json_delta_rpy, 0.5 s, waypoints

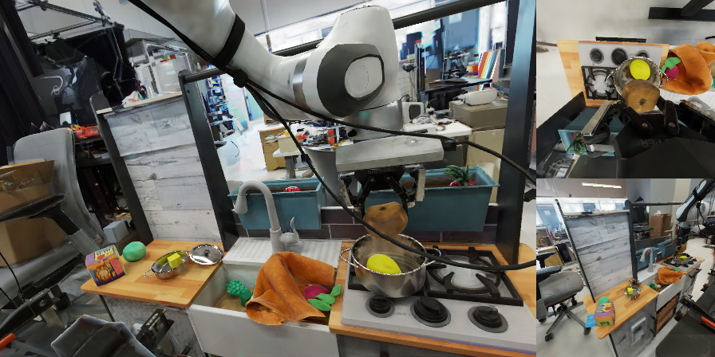R 666 -392 270, 8 -4 -100, -9 99 -5, 68. Camera 188 -407 537, 85 42 -31, 38 -90 -20

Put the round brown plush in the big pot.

{"arm": {"position": {"x": 6.1, "y": 1.7, "z": -29.3}, "rotation": {"roll": -0.7, "pitch": -0.7, "yaw": 2.4}, "grip": 0.31}}
